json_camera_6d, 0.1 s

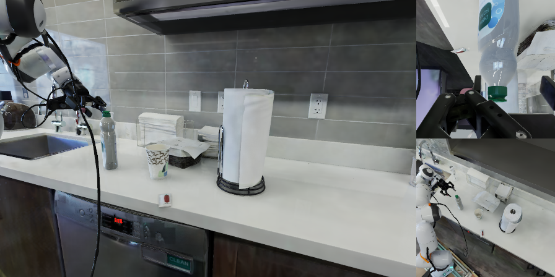R -437 -97 814, 72 67 -16, 38 -18 91, 72. Camera 312, 3 -97 -22
{"arm": {"position": [-0.437, -0.097, 0.814], "rotation": [-0.582, 0.717, 0.385, 0.376, -0.183, 0.909], "gripper": 0.072}}

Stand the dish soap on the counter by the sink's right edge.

{"arm": {"position": [-0.439, -0.096, 0.803], "rotation": [-0.568, 0.727, 0.386, 0.365, -0.197, 0.910], "gripper": 0.072}}
